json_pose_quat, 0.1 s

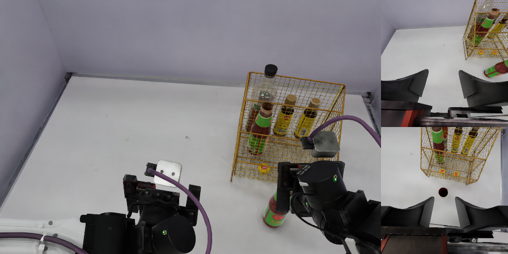R 217 -192 207, 81 8 -58, 11 -99 1, 59. L 200 79 191, 97 -6 -25, -7 -100 -2, 83. Camera -107 -1 777, 64 7 -77, 10 -100 0
{"right": {"position": [0.217, -0.192, 0.207], "rotation": [0.021, -0.887, -0.051, -0.458], "gripper": 0.059}, "left": {"position": [0.200, 0.079, 0.191], "rotation": [0.014, 0.788, -0.032, 0.614], "gripper": 0.083}}

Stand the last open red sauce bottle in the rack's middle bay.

{"right": {"position": [0.230, -0.185, 0.192], "rotation": [0.024, -0.887, -0.058, -0.457], "gripper": 0.060}, "left": {"gripper": 0.084}}
